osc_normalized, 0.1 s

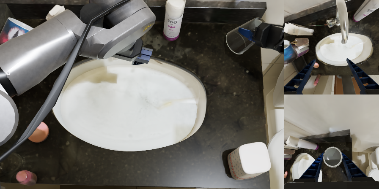R 584 -264 100, 56 45 -70, 14 -88 -45, 55. L 477 76 173, 13 13 -98, -17 -97 -15, 100. Camera 129 -3 984, 31 1 -95, 2 -100 0

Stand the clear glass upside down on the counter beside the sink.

[0.010, 0.012, 0.002, -0.027, -0.006, 0.012, 0.34, 0.009, 0.031, 0.008, 0.038, -0.005, 0.004, -1.00]
